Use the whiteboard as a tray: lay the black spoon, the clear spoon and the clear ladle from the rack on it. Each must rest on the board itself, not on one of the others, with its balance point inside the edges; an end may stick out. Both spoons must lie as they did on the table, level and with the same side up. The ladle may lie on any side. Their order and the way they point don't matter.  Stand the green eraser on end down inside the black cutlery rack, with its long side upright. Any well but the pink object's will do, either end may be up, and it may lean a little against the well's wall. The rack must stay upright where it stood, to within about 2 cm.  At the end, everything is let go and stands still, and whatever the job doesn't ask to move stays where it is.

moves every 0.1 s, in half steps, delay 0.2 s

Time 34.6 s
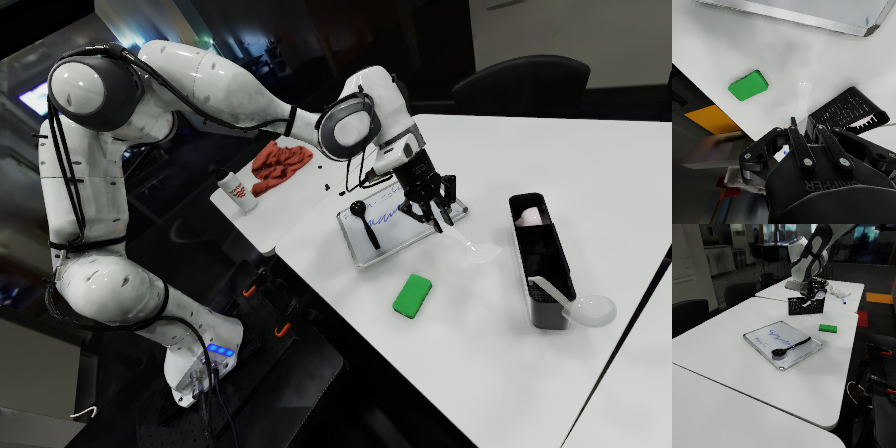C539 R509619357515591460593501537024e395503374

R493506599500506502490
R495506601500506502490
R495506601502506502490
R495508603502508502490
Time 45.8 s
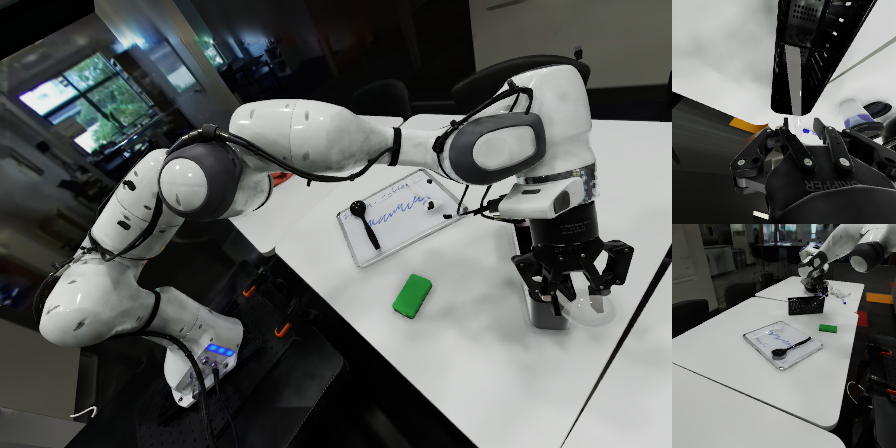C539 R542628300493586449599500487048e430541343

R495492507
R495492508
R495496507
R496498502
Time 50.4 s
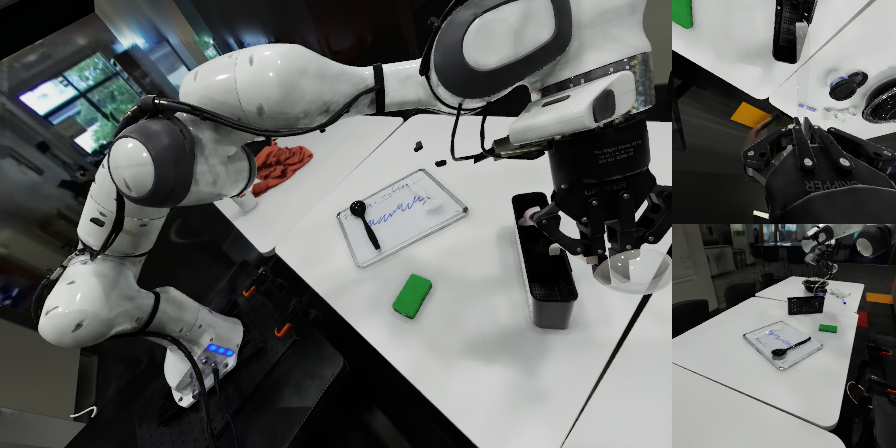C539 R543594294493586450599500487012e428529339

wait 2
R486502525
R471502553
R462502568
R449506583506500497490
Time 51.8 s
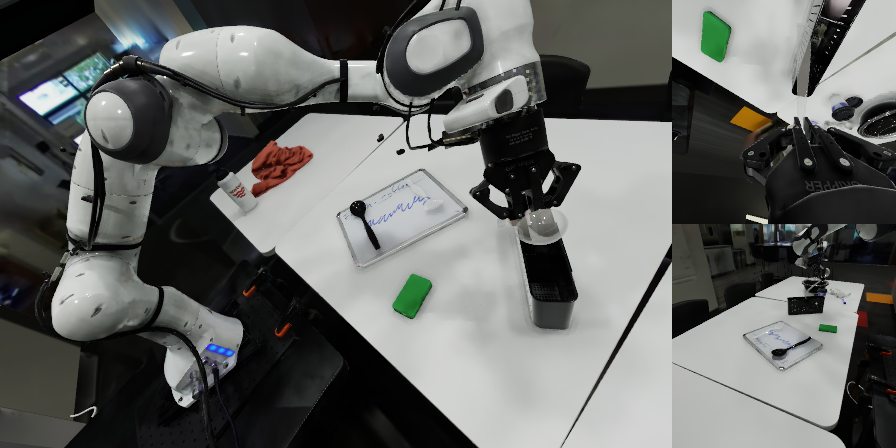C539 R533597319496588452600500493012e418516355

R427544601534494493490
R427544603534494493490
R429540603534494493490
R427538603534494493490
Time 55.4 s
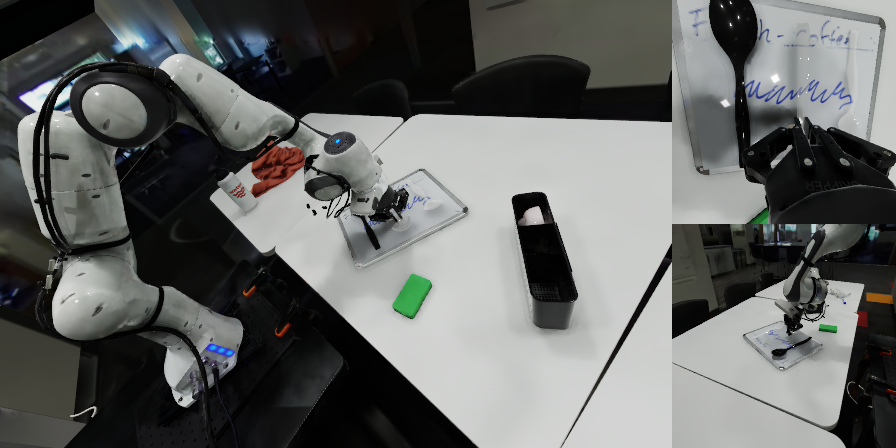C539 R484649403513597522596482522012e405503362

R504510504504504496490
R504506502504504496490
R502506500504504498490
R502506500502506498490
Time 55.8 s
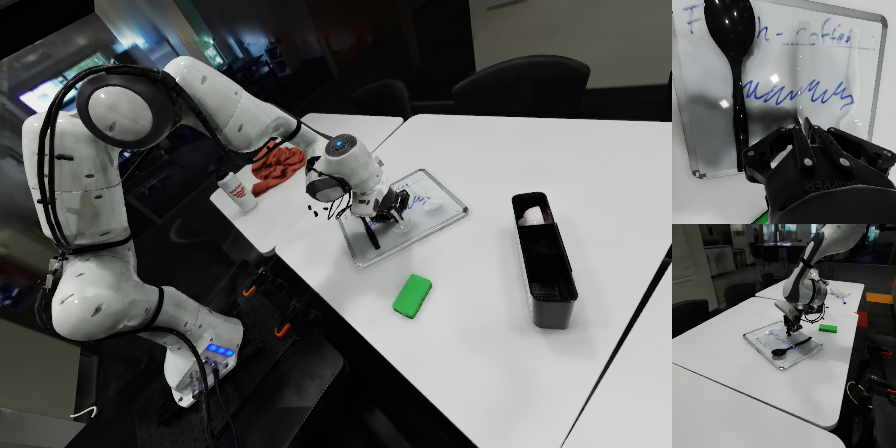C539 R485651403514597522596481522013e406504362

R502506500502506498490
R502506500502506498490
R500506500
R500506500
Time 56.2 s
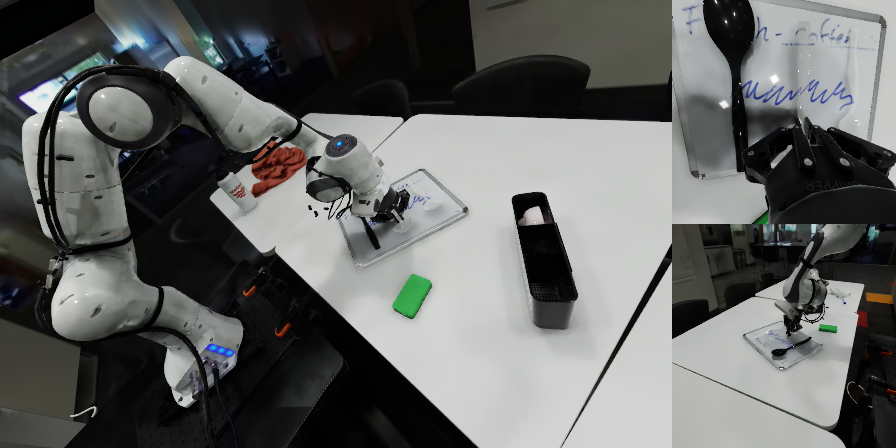C539 R485651403514596522596481521013e406504362

R498506498
R496506498
R496506498
R496502498500500500534
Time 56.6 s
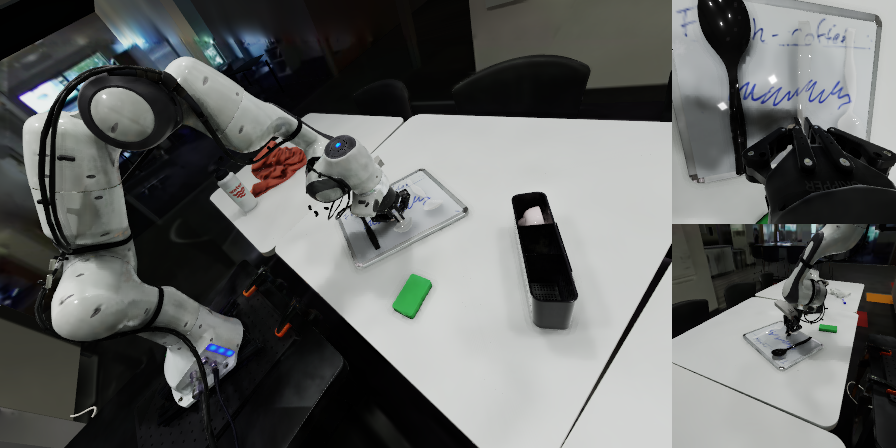C539 R486651403515596523596480519013e406504362

R496500498500498500534
R496500496500498500533
R492502497500498502524
R489462493500500502515
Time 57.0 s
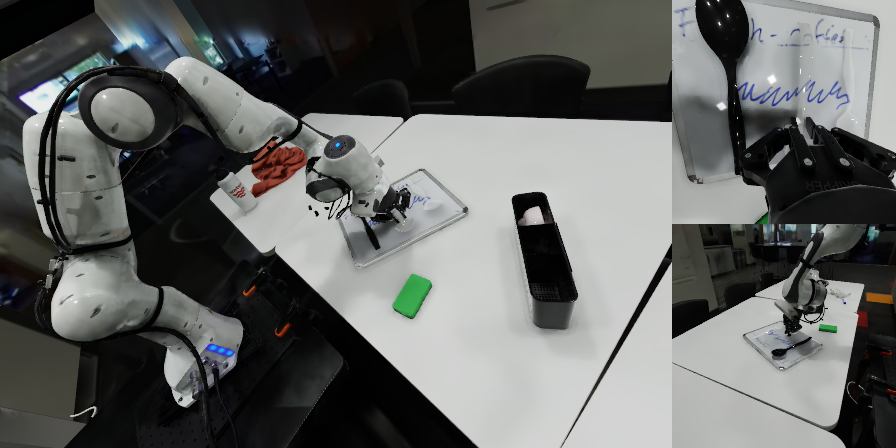C539 R486650404516596523596479519031e407504362

R489424491500502502506
R483398461508510503500
R472378432518520504500
R457398405525526506500
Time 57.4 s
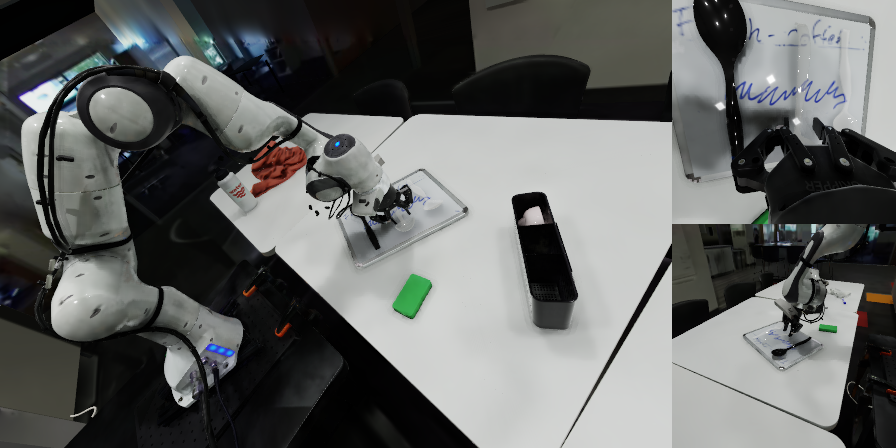C539 R487648403517596523596478519046e406503360

R448424392529528505500
R451448396527524506500
R453464398524524502500
R457470403524524502500
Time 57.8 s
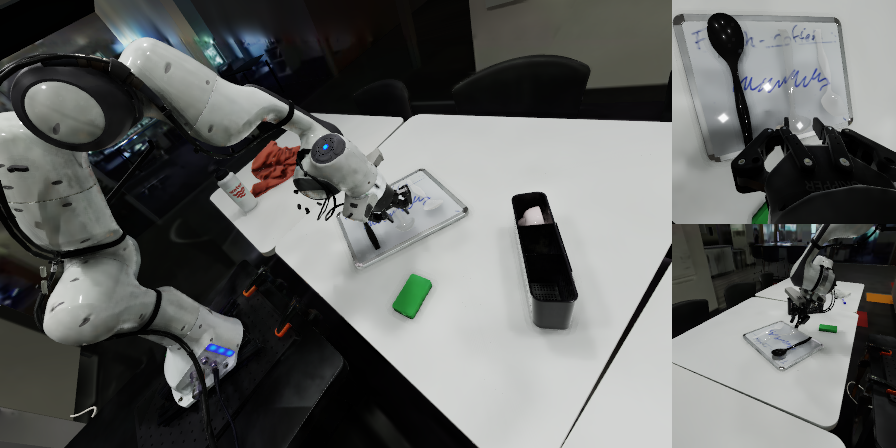C539 R486638392520593532598478503046e404495349

R460470411522524500500
R464470409522524500500
R464468411524524500500
R465466419526522500500
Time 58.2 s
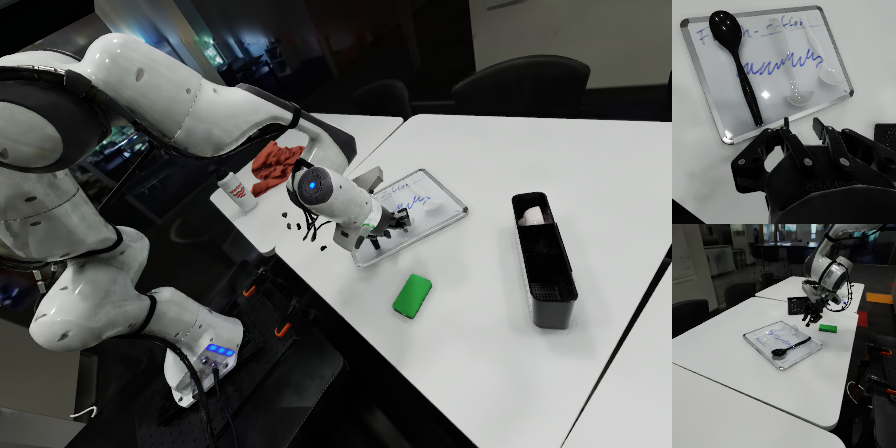C539 R482638377524589540597480486046e405491336

R467464417528524498500
R466462415530526497500
R469464418528524498500
R468464416528524498500
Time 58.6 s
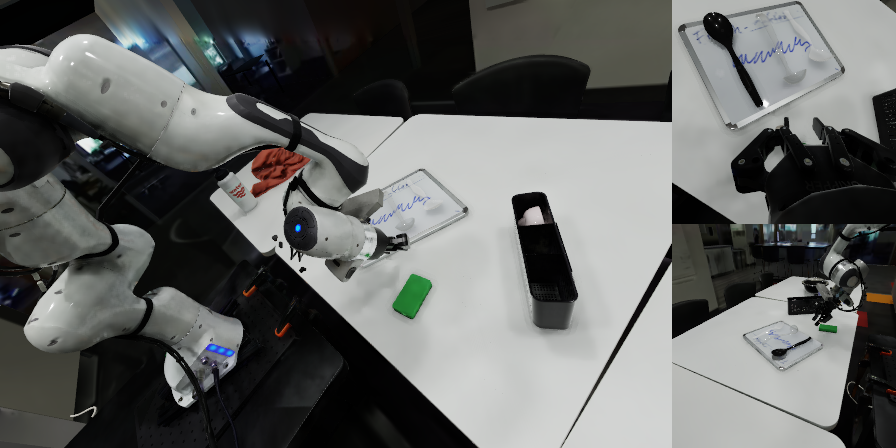C539 R479638364529584546594484470046e403489328

R470464414528526498500
R468464412528528498540
R468464408530528497540
R468464414528526498540
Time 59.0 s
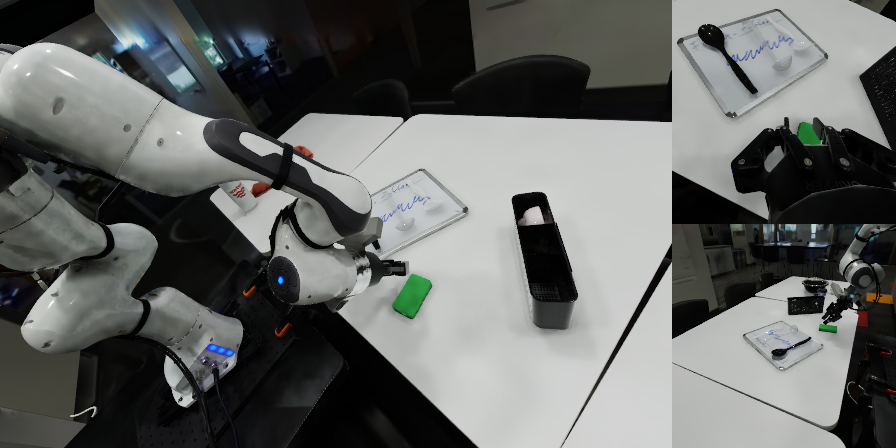C539 R477638350536578552589489456047e401488321

R471474422528526496531
R472484434524522496522
R475490446522520496513
R478496458518516498505
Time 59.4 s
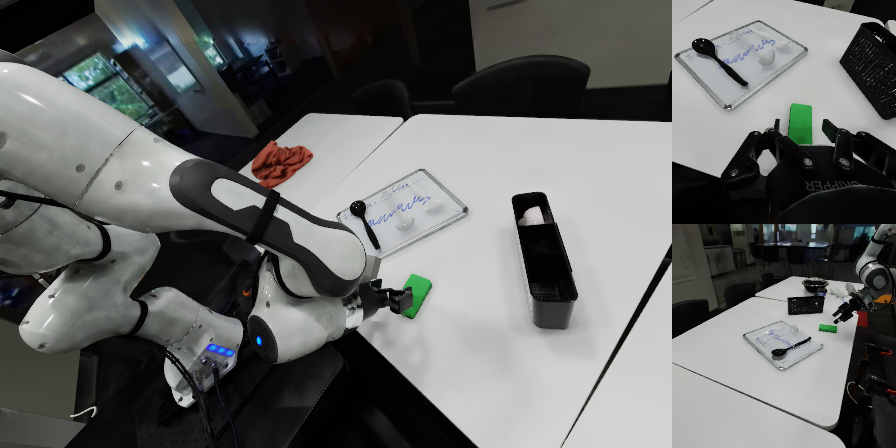C539 R474637337544571556582495443079e399487314

R484496473514512499500
R487502487510506499500
R490506497508504499500
R492506501506502497500
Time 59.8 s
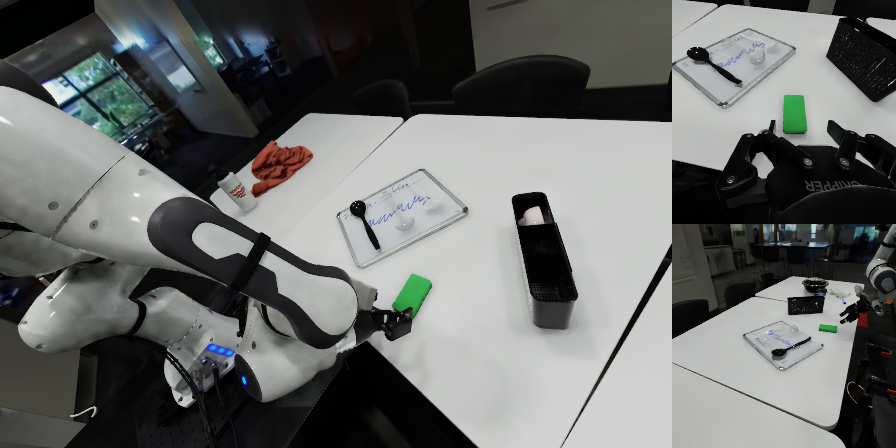C539 R472639329549567557576499435088e399488310

R496508500
R498508498
R502508496
R503506494
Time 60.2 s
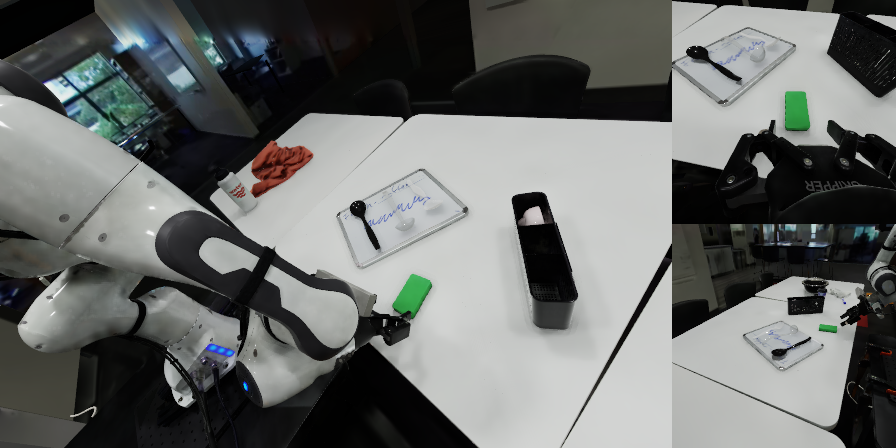C539 R471642329549566557576500435088e401490309

R504500496
R504496496
R504490498
R504488498
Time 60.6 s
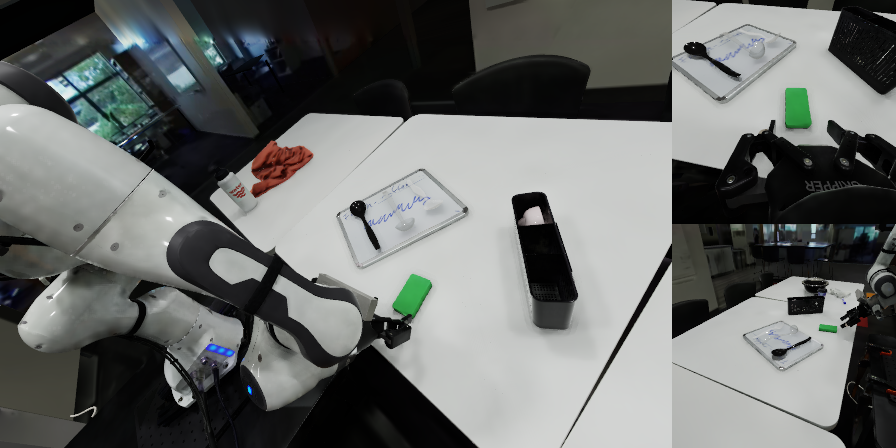C539 R471644329549566557576500435088e403491308

R504486498
R502486498
R502488498
R500488500
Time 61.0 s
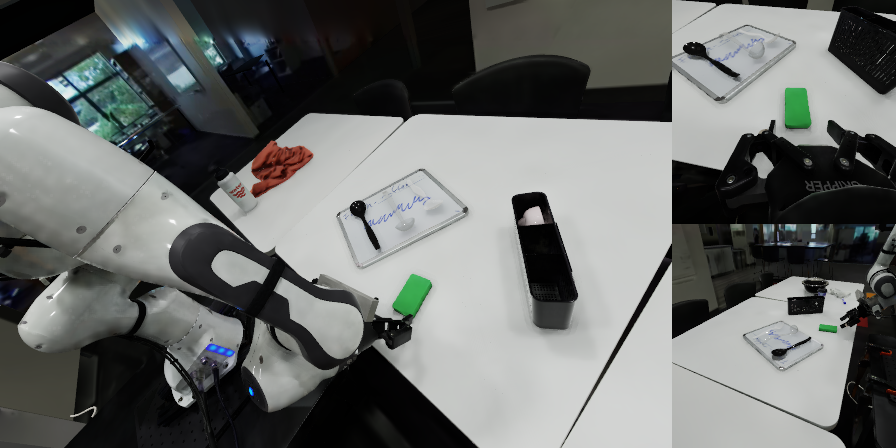C539 R471644329549565557576500435088e403492308

R498490502
R496492504
R496492504
R496492504
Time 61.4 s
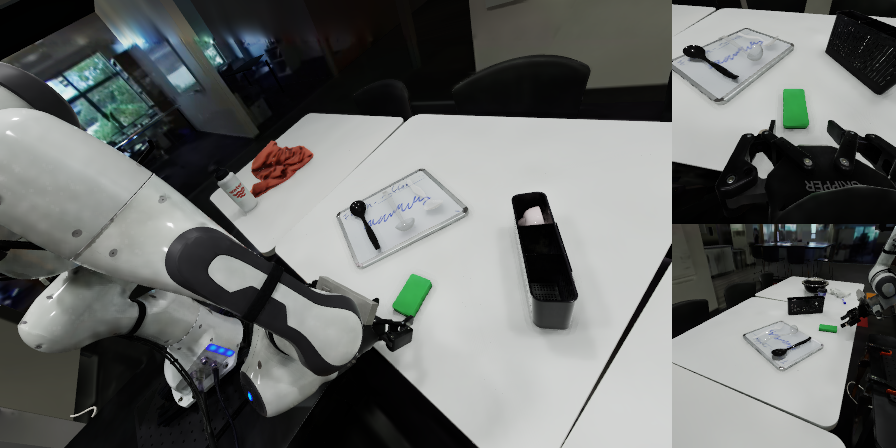C539 R471644328550564558575500434088e403492308

R496494502
R494496501
R492498501
R492500501
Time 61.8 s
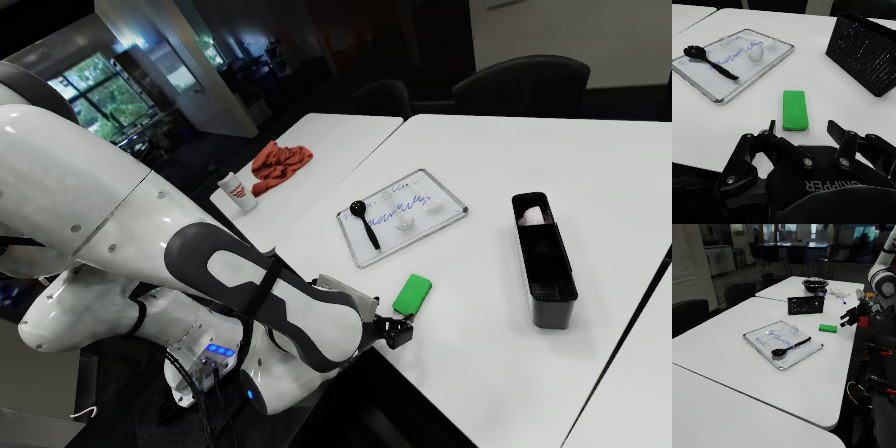C539 R472643328550564558576499435088e403491308

R496500500
hold
hold
hold
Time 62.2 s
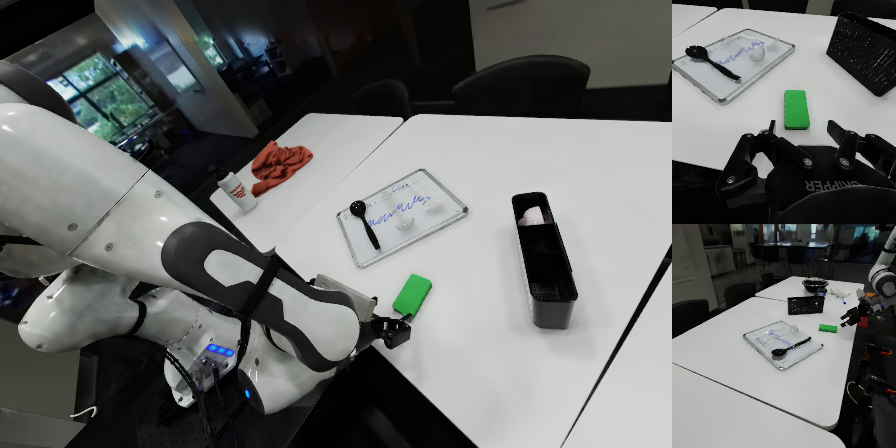C539 R471643329550564558576499435088e402491309

R504512504
R507524509502500502500
R511536515
R514544517
R517544515
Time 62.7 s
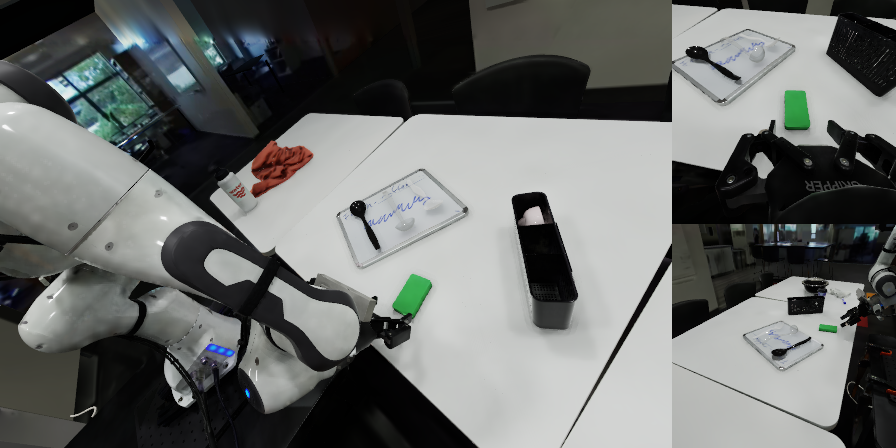C539 R471643329550564558576500435088e403491309

R521544512
R523542508
R523542508
R523540508
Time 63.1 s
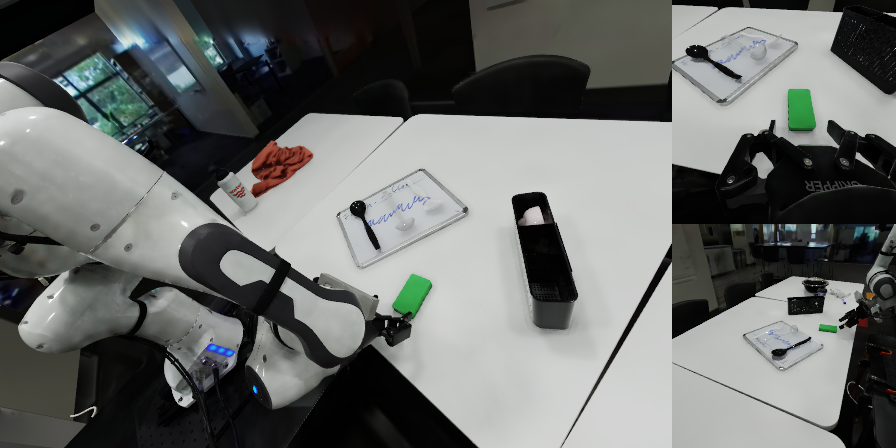C539 R471646331549565559576502435088e405493309

R523540508
R521540508
R521536506
R518532504
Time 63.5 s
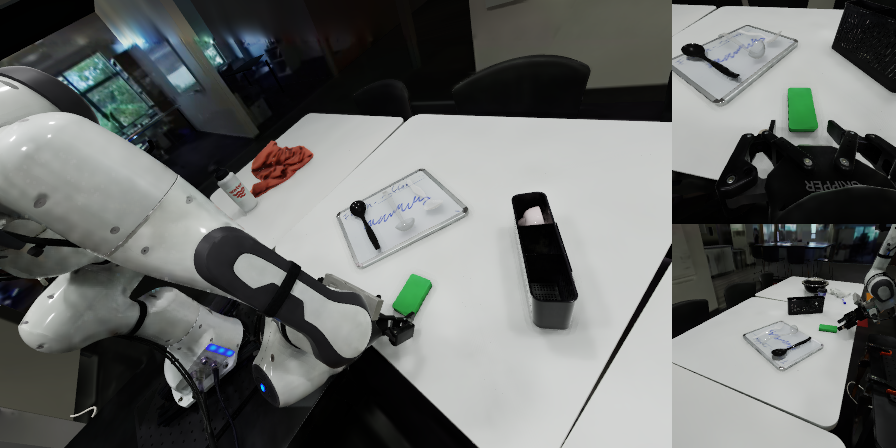C539 R472648332549565559576502435088e407495309

R516528503
R514524501
R514522501
R512520501
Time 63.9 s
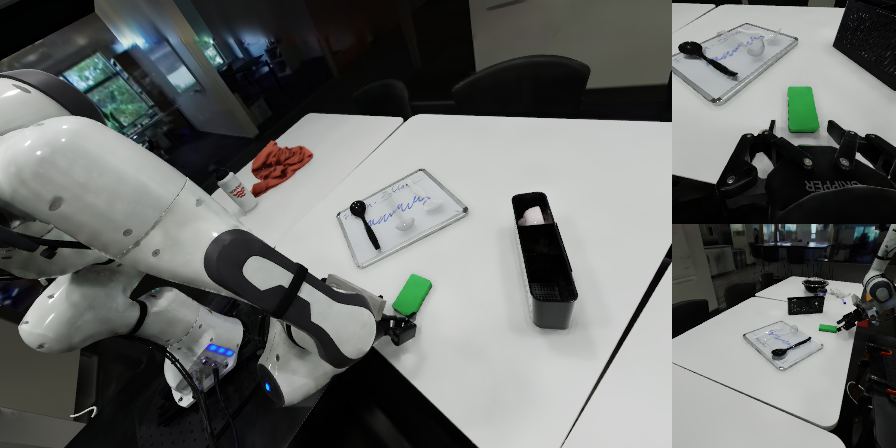C539 R473650333549565559576502435088e409497309

R508514503
R504508504
R502502504
R500496502
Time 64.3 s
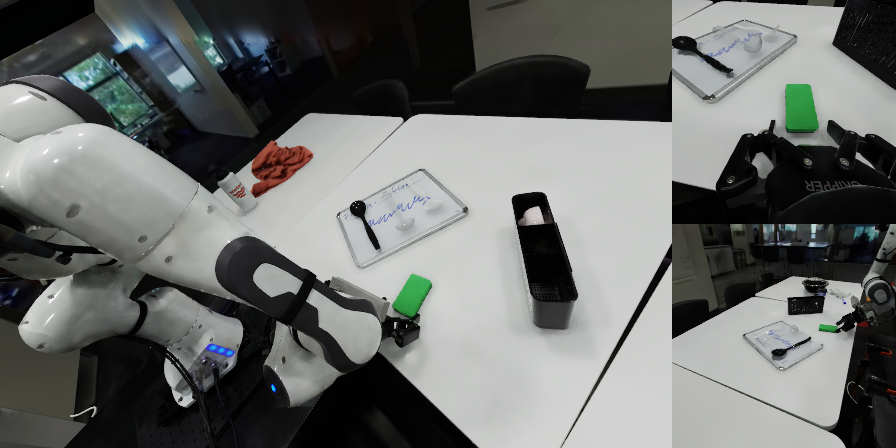C539 R474653333550565558576501435088e411499308

R500494500
R500494498
R498494498
R498494498
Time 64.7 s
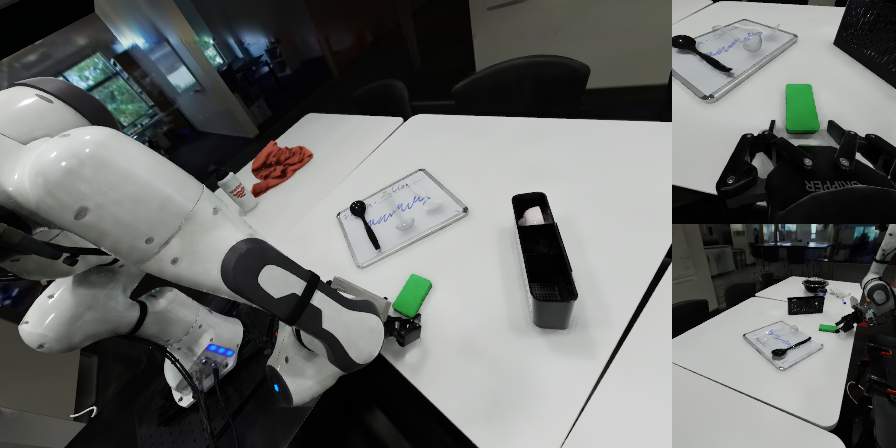C539 R474653333550564558576500435088e411500308

R498494498
R498494498
R498494498
R498494498
R498494498
R498494498
R496496498
R496496500
R494498503
R496498502
hold
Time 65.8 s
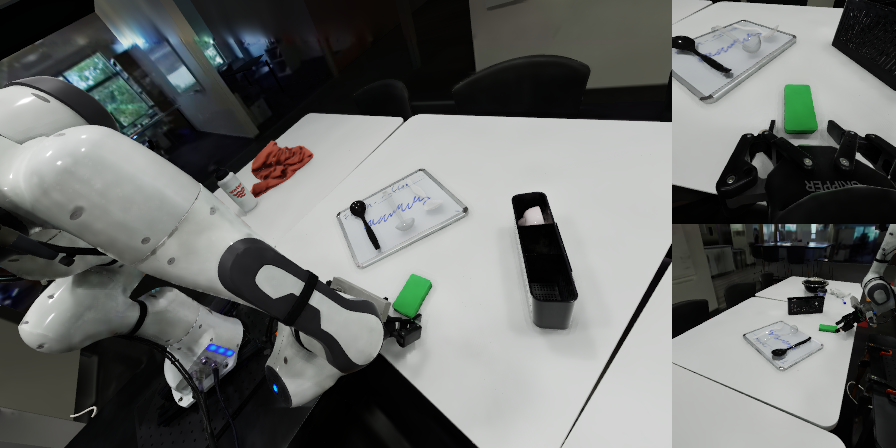C539 R475653333550564558576500435088e411499308

hold
hold
hold
R500502500500502502460
R500502500500502502460
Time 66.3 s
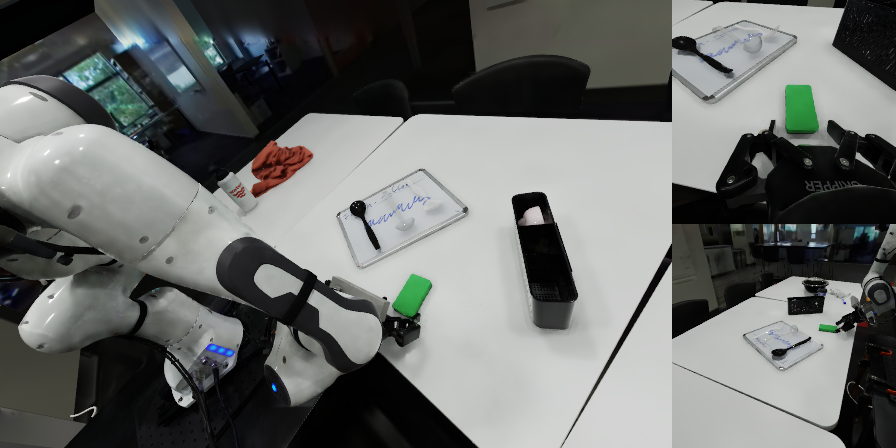C539 R474653333550564558576500435088e411499308

R500502500500502502460
R500502500500500500460
R500502500500500500460
R500502500500500500460
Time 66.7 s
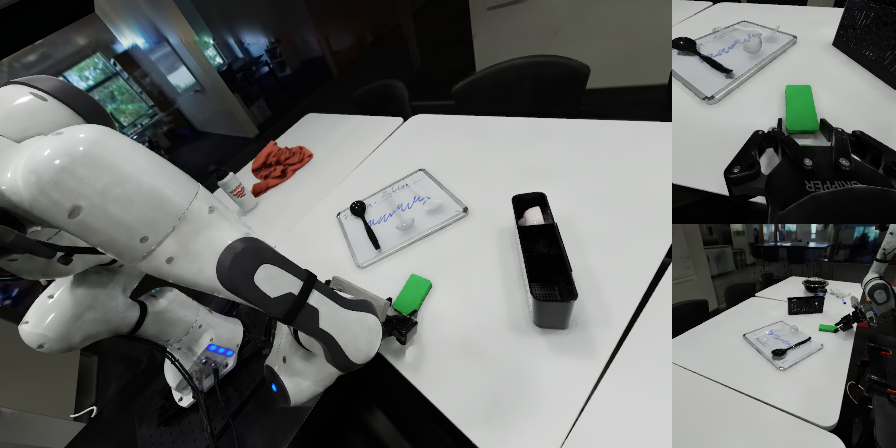C539 R474653333550564558576501435062e411499308

R500502500500500500460
R500502500500500500460
R500502500500500500460
hold
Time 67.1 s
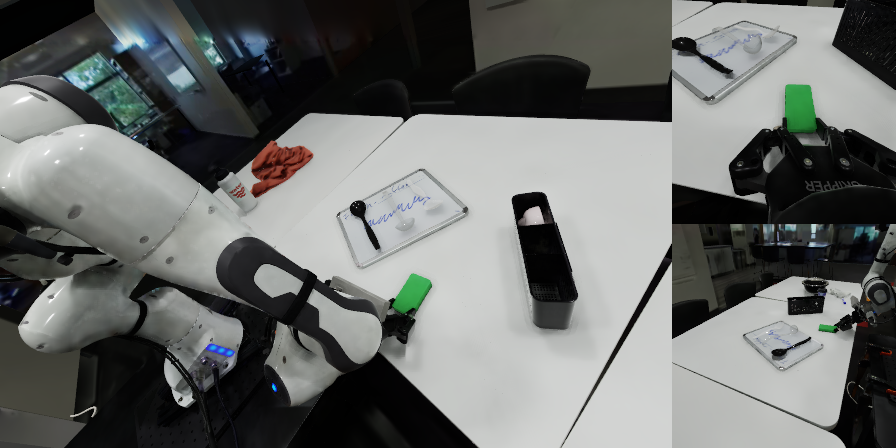C539 R474653333550564558576501435052e410498308

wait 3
R504460500496498498490
R508420497494496499490
R524382494482484496490
R536358493469474493490
R543362492461466491490
R546378496457464490490
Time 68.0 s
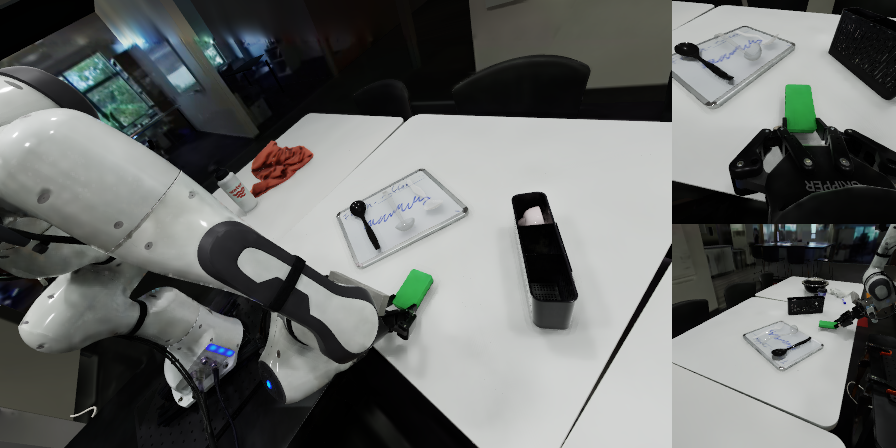C539 R478642331549566557578496438052e404493311

R544402496455462490490
R543420492455462490490
R547434488455462490490
R557438483455464490490
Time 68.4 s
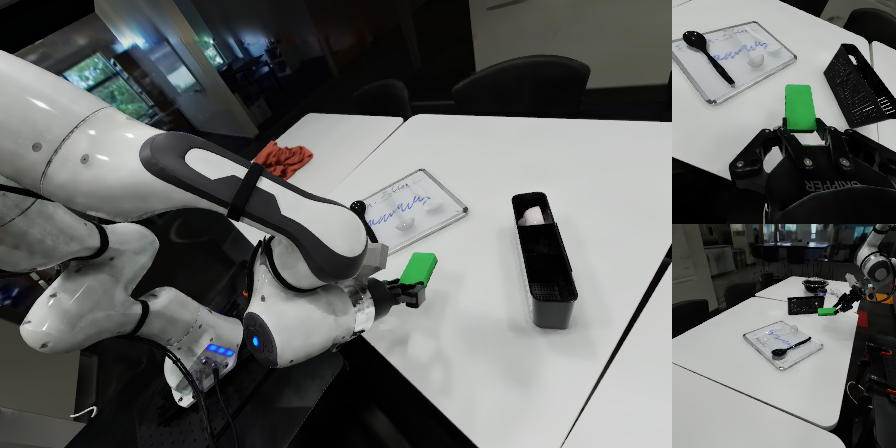C539 R484627331544573552586481454052e395484317

R561442483455464488490
R565444482455464488490
R565448482455464488490
R565452482457464488490
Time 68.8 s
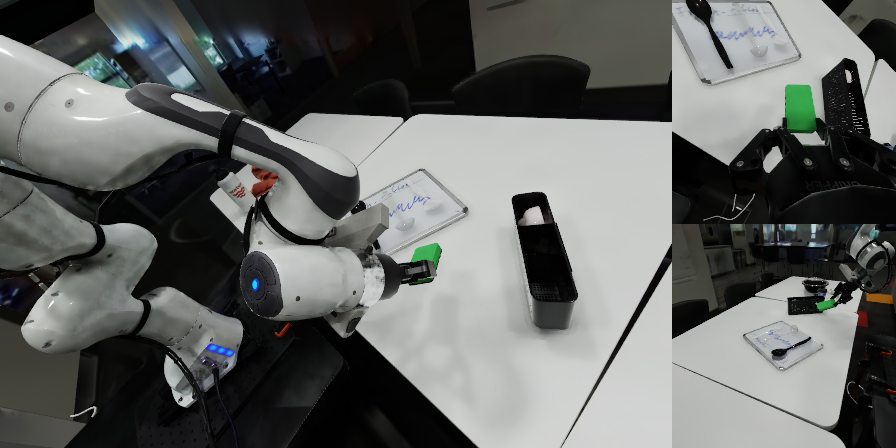C539 R491618329539581543592469476052e390481320

R565456484457464488490
R567458484457464488490
R569462484457464486490
R569464484457464486490
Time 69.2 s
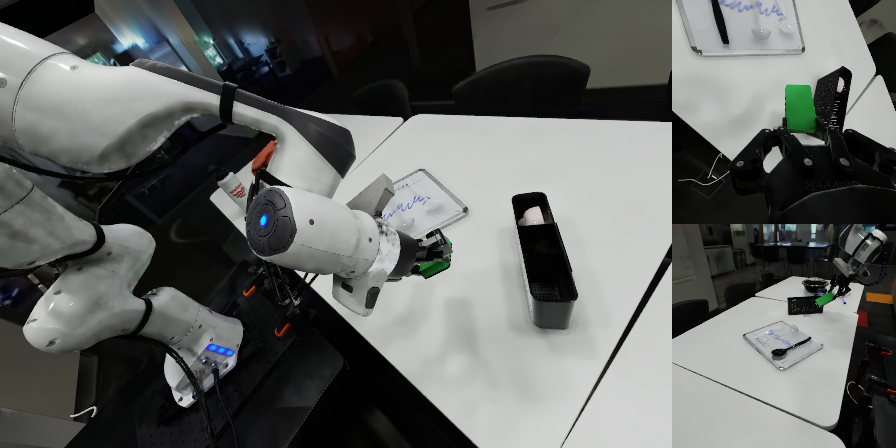C539 R499611327537587533592461500052e389480323

R571470484457464486490
R573476482455464488490
R575484483455464488490
R577490483455464488490
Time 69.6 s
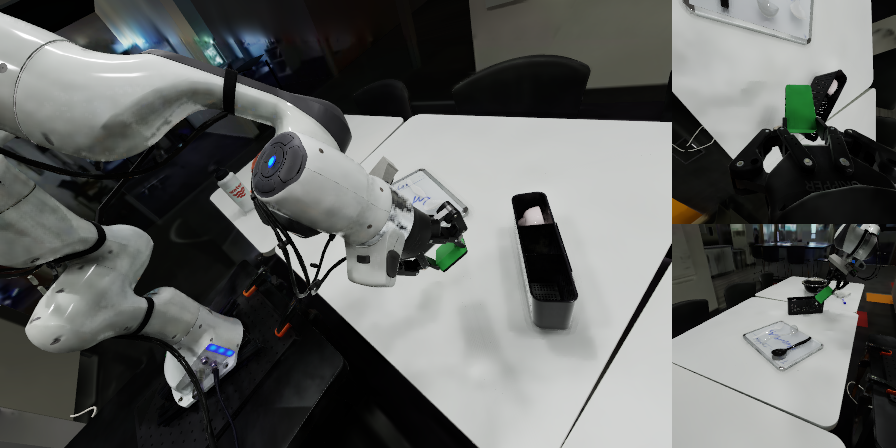C539 R506604325538590521587457525052e389480325

R577496485457462488490
R579498483457462486490
R581500483455462486490
R581500483453460486490
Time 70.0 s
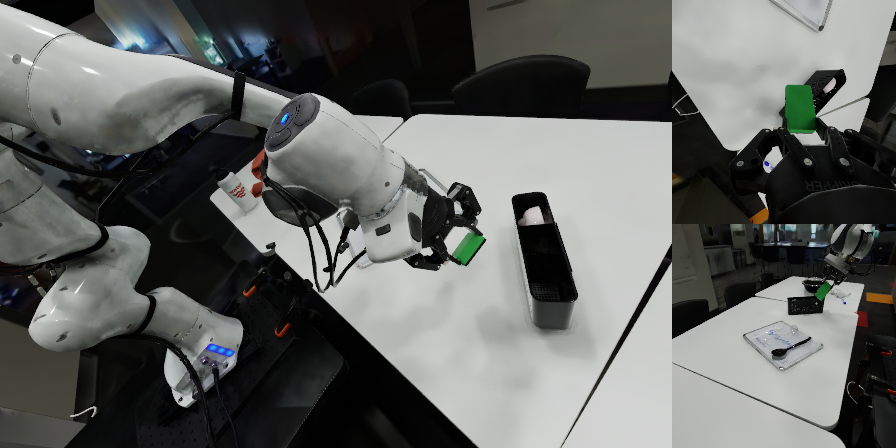C539 R514601323541591510578460548052e392481327

R583500483451458486490
R583498485451458486490
R583498485451458486490
R583498485451456486490
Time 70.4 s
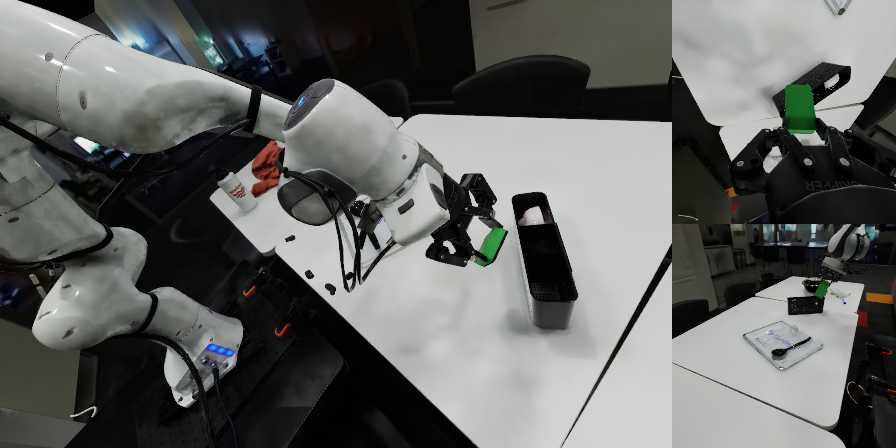C539 R523600321546589498564468570052e396484330

R583498485451456486490
R579500485453460488490
R565502488461468491490
R560504493465472491490
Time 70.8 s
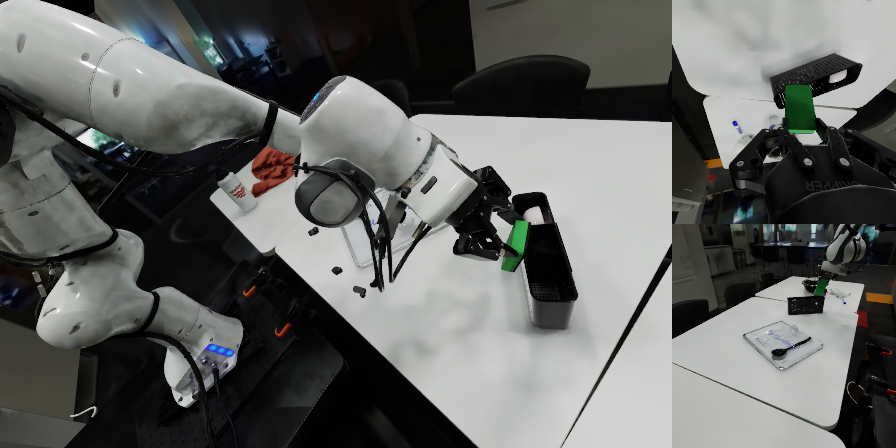C539 R531599319552585491551478583052e400487333

R556504495469472493490
R552504495469474493490
R548504494471476495490
R544502496473478494490
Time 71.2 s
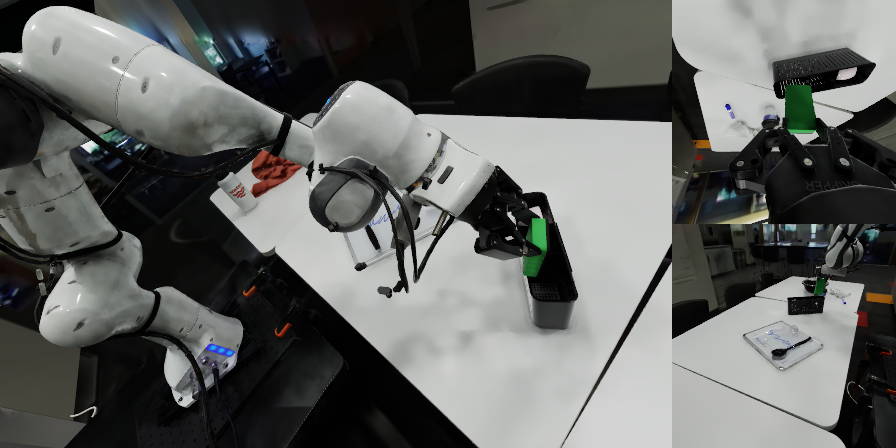C539 R536599318556581486541487590052e404491336

R540506498477480494490
R536510501480482496490
R532514501482484496490
R528510502484488497490
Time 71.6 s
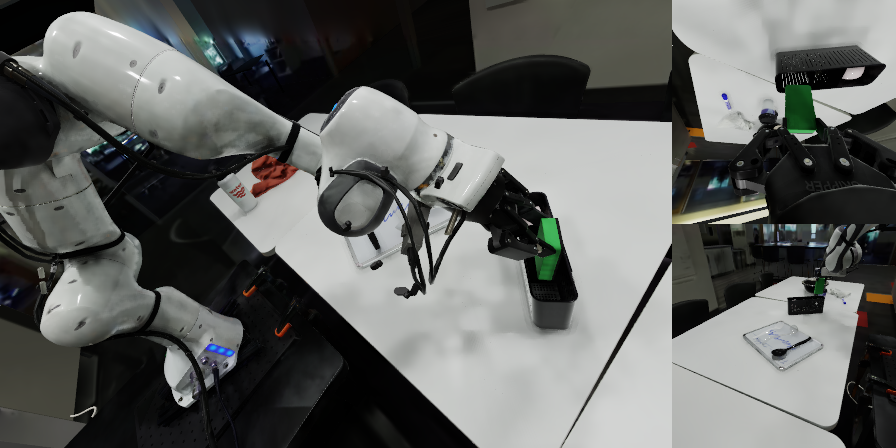C539 R539600317559579484535493594052e406493337

R526506502486490497490
R524502502488490497490
R522498504488490497490
R522498504488490497490
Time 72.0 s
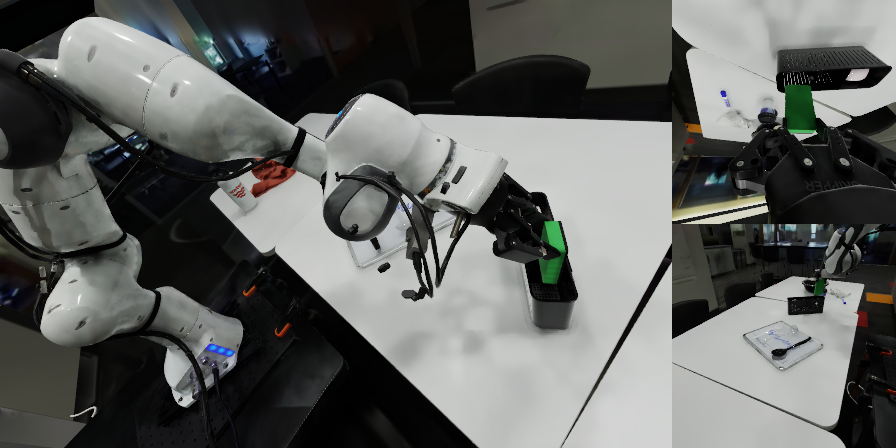C539 R540601316560578483533496594052e408495338

R520500502488490499490
R518502504490492499490
R514502503494494499490
R508502501
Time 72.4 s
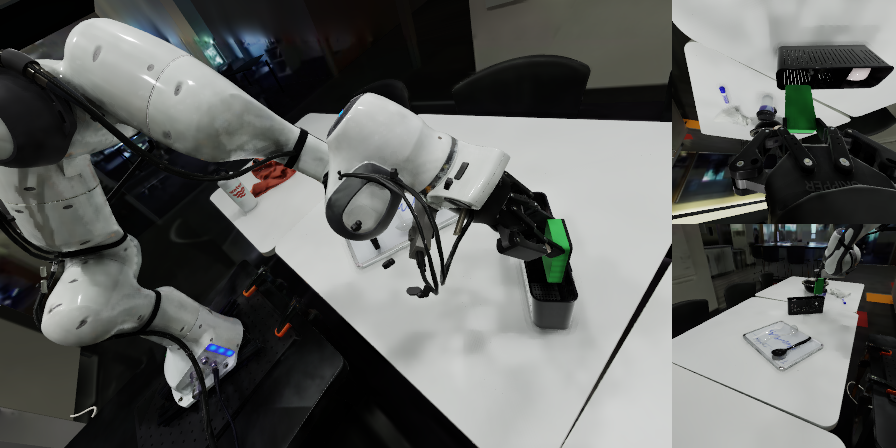C539 R542601317561577482530498595052e408495339

hold
hold
R498498498
R496496498
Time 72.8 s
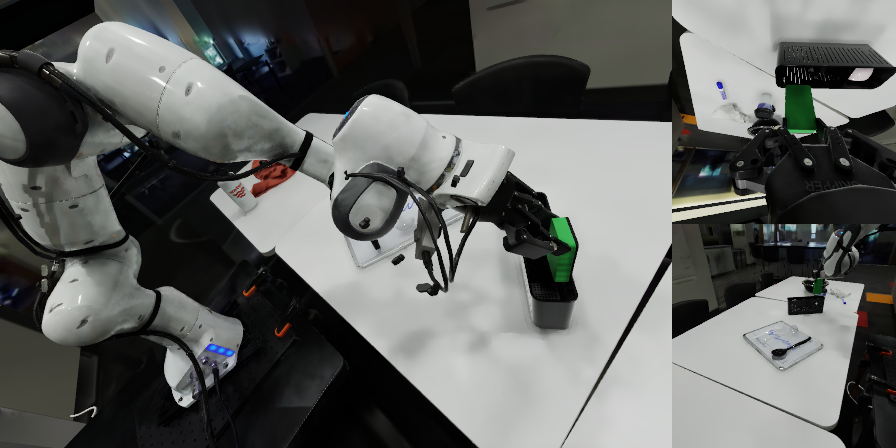C539 R543601317562577482528500596052e409497340

R496498500
R496498500
R496498500
R496498500
R496498500
R496498500
R496498500
R496498500
R496498500
R496498500
R496500500
R496500500
R494502501
R494502503
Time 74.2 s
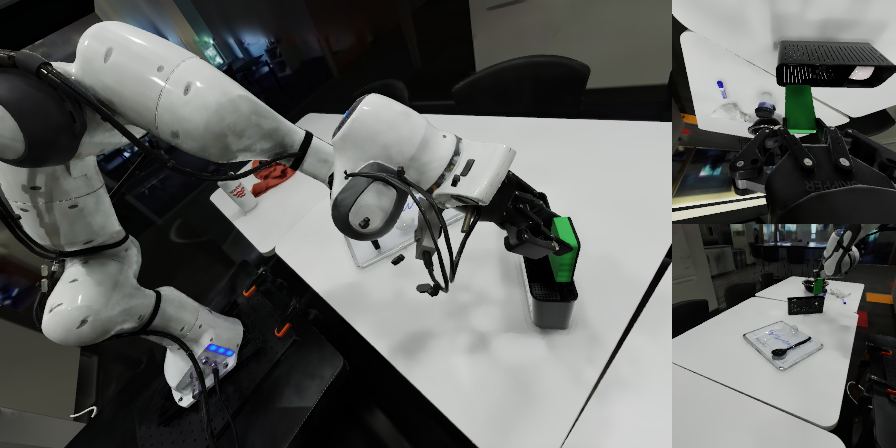C539 R544601317562576481528500596052e409497340

R496502502
R498502504
R498518502
R498536500
R500552500
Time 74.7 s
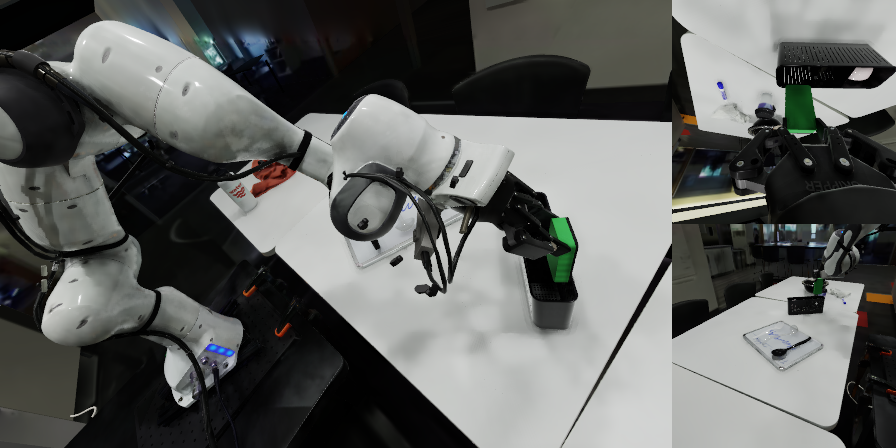C539 R543601317562577482528500596052e409497340

R504562498
R510568497
R512572497
R514572497
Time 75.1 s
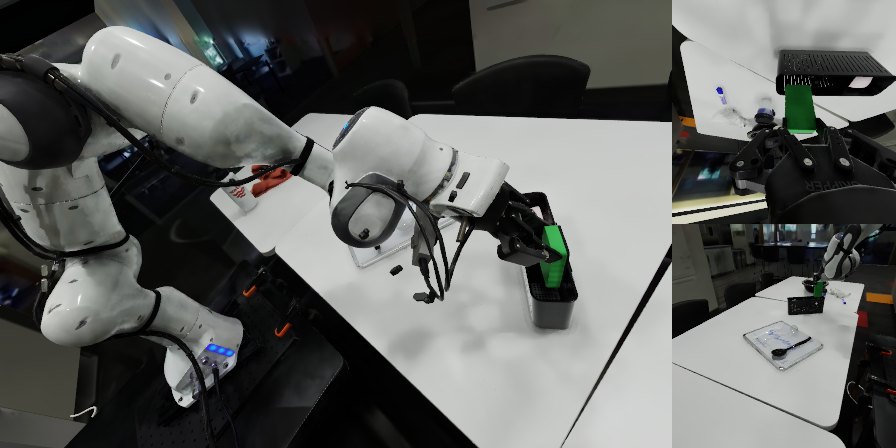C539 R541606317561578483528500596052e410498340

R516572499500504498490
R520570498
R522568498
R528550498499504494490
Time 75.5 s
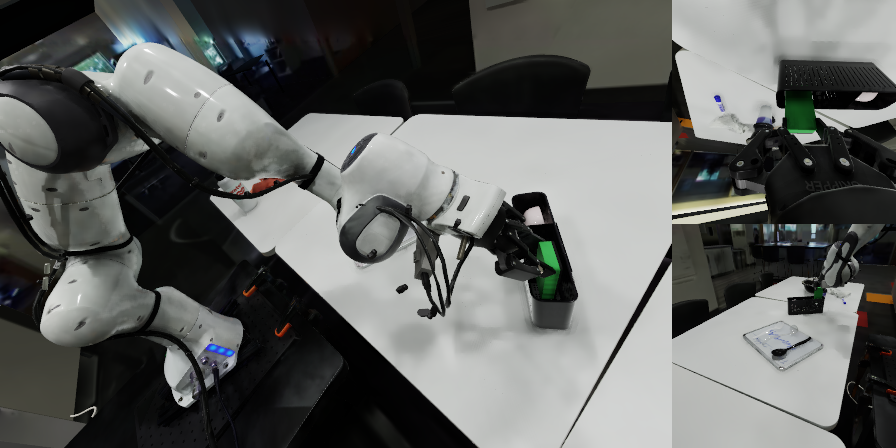C539 R539617318560578482528500596052e414503341

R528546496499504494490
R528542496499502494490
R528538496
R528536496
